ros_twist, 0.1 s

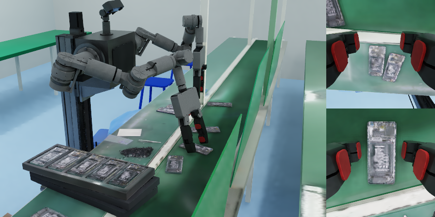R 521 -65 10, 31 -9 -95, -26 -97 0, 106. L 387 442 120, 2 1 -100, 3 -100 -1, 106. Camera 943 -1739 836, -32 88 -34, 94 34 0

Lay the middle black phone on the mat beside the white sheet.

right_twist: {linear: {x: 0.010, y: -0.001, z: 0.005}, angular: {x: -0.01, y: -0.02, z: 0.04}}
right_gripper: {position: 0.064}
left_twist: {linear: {x: 0.000, y: 0.000, z: 0.000}, angular: {x: 0.00, y: 0.00, z: 0.00}}
left_gripper: {position: 0.106}
